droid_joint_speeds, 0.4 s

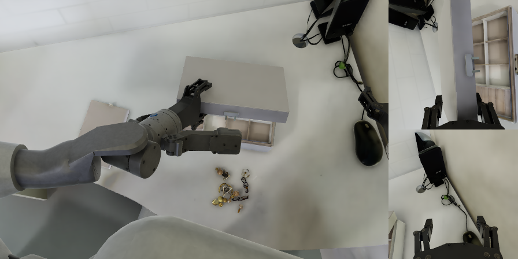R joints -7 20 0 -124 31 60 -11, 474 -234 226, 82 10 -57, 12 -99 -1, 72. L joints -18 53 59 -132 15 58 -15, 378 99 162, 69 -27 -67, -72 -15 -68, 53. Camera 126 37 917, 23 8 -97, 32 -95 0

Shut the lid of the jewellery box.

[0.00, 0.00, 0.00, 0.00, 0.00, 0.00, 0.00, 0.00, 0.30, -0.07, 0.07, 0.09, 0.21, -0.08, 0.25, 0.28]
